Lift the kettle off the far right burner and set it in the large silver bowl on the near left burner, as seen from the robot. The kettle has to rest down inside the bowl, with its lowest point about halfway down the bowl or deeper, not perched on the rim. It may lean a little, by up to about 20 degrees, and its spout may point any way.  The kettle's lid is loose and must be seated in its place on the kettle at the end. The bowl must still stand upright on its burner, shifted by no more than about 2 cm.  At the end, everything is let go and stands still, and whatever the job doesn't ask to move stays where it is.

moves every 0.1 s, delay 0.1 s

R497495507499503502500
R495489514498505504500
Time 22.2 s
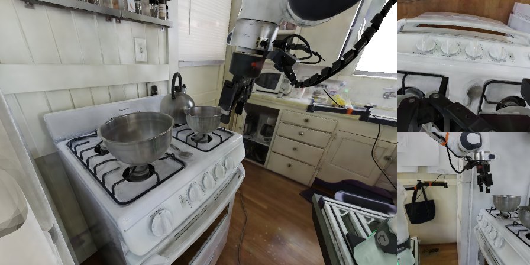C525 R522539354489599507444500417088e638457298

R489479529497511507495
R483470542495515511495
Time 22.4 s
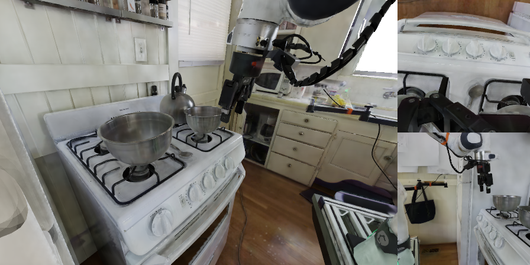C525 R522538355488599507442499419087e638457299

R476463557493520514491
R472461567492523516495
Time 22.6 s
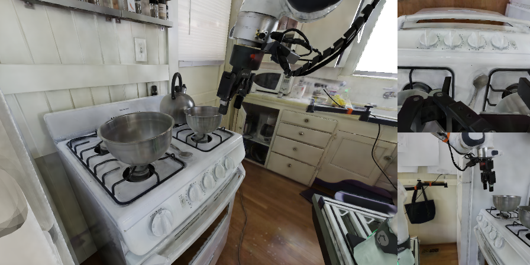C525 R521533361483598506436494423082e638457299

R468462575492525516491
R466464578491525516500
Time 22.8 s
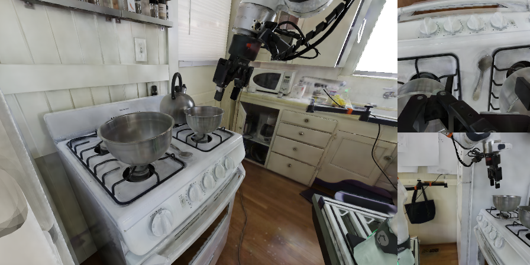C525 R519527370476597505429486431077e636457301

R464467580491525517491
R464469581491525517495
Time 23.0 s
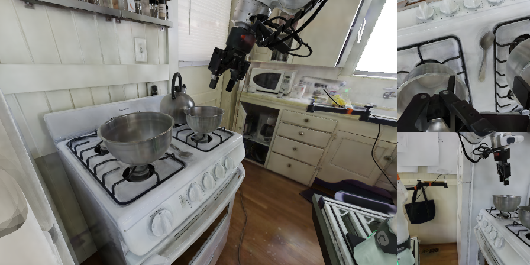C525 R515522381468595504423476441072e632456304

R463472583492526517491
R463473584492526516495
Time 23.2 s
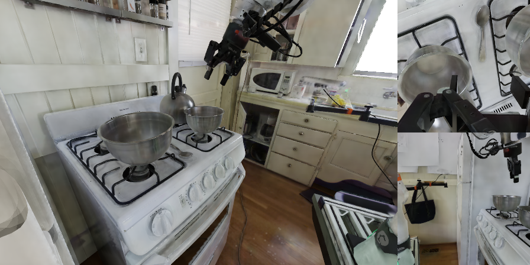C525 R512518393460592505419467452067e627457308

R462475585492526516492
R461476586491525517495
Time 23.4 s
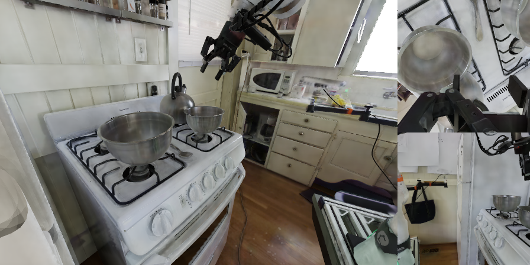C525 R508514404453588507416458465062e622457313

R460480588492525517493
R459483589492525517500
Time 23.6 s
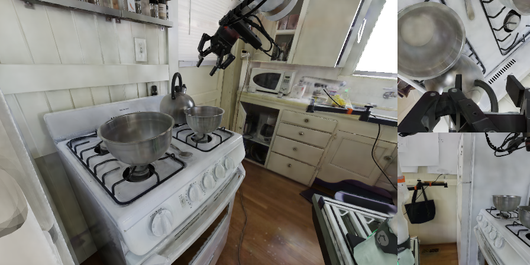C525 R503511415447584509417450477058e617459318

R459488583493524515500
R459492577493522514500
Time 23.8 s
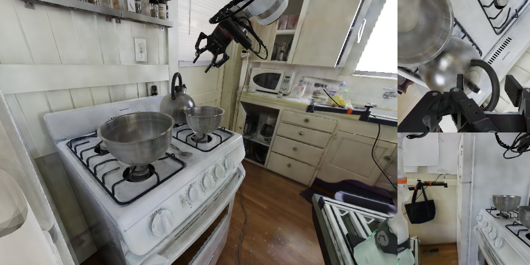C525 R499509427441580513419442490055e611461323

R462497564494519512500
R465500554495516511500
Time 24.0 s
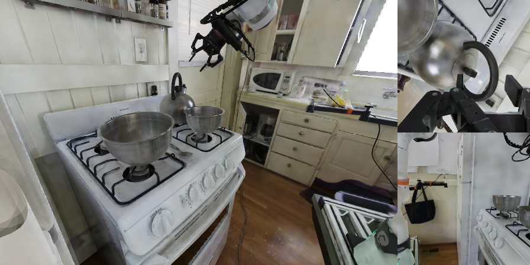C525 R494509437438576516423437500055e605464328

R472500540497512509500
R478499530498509507500
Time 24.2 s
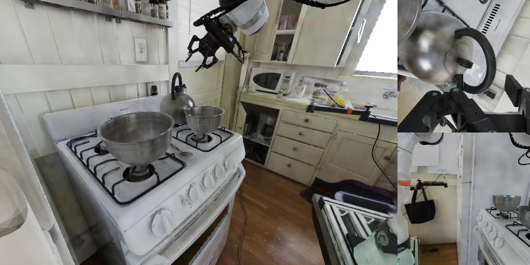C525 R490510443435574519426433507055e600467332

R485496520499506505500
R490493513499504503500
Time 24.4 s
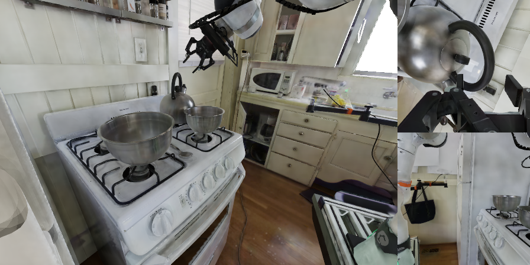C525 R488512447435573521428432511055e598469334

R494492510500503503500
R495492508500502502500
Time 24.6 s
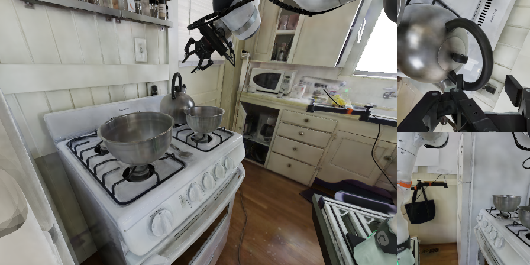C525 R487512448434572521428431512055e597470335

R496494508
R496495507
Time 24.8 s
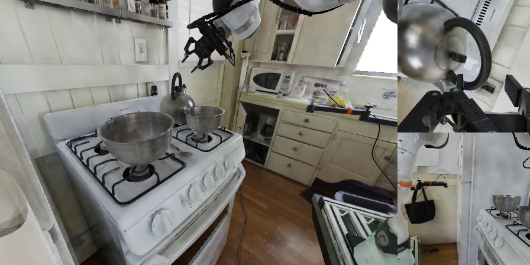C525 R486511448434572522429431512055e597470335

R497496506
R498498504
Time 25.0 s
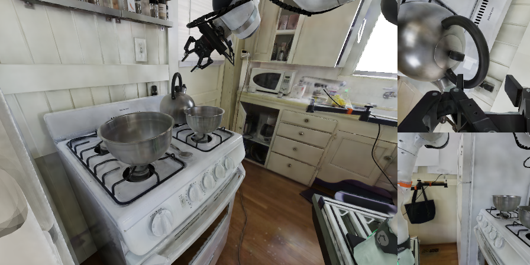C525 R486510449434572522429431512055e596470336

R498499503
hold
